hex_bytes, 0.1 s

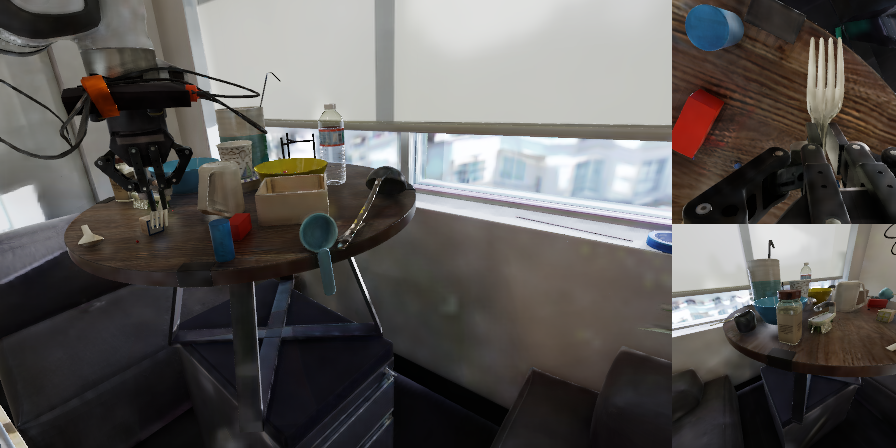R -284 161 526, 1 100 1, -92 2 -40, 12. Camera 241, -2 37 93, 100 5 0

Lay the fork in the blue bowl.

800800800800800800FFF
